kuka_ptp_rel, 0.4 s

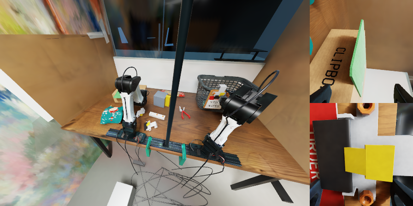R joints -45 83 36 36 -62 -97, 354 -389 251, 95 29 -8, 8 3 100, 76. L joints -2 102 28 48 -72 -116, 316 406 135, 30 95 -13, 5 12 99, 70. Camera -296 9 621, 76 17 -63, 22 -98 0

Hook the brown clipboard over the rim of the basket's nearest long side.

R: PTP_REL {A1 0.08, A2 -0.06, A3 0.02, A4 0.00, A5 0.12, A6 -0.18}
R: GRIP(66.0)
L: GRIP(69.6)
